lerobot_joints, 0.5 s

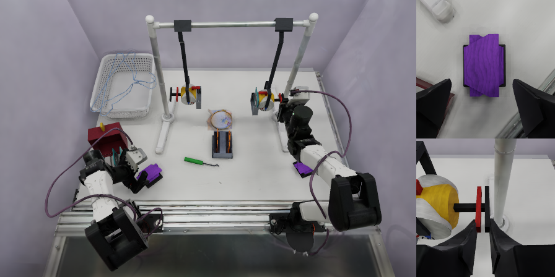R joints 9 74 37 27 9 0, 412 -266 194, 99 0 -17, 0 -100 3, 17. L joints 33 53 29 -56 49 78, 174 291 72, 50 -58 -64, -76 -65 0, 83. Camera -177 35 956, 50 0 -87, 0 -100 0
{"right_j1.pos": 8.5, "right_j2.pos": 74.0, "right_j3.pos": 37.4, "right_j4.pos": 27.3, "right_j5.pos": 9.1, "right_j6.pos": 0.1, "right_grip.pos": 20, "left_j1.pos": 32.9, "left_j2.pos": 53.1, "left_j3.pos": 29.2, "left_j4.pos": -56.5, "left_j5.pos": 49.2, "left_j6.pos": 78.1, "left_grip.pos": 97}

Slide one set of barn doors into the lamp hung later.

{"right_j1.pos": 8.5, "right_j2.pos": 74.0, "right_j3.pos": 37.4, "right_j4.pos": 27.3, "right_j5.pos": 9.1, "right_j6.pos": 0.1, "right_grip.pos": 0, "left_j1.pos": 23.7, "left_j2.pos": 53.2, "left_j3.pos": 21.8, "left_j4.pos": -39.9, "left_j5.pos": 47.1, "left_j6.pos": 65.1, "left_grip.pos": 98}
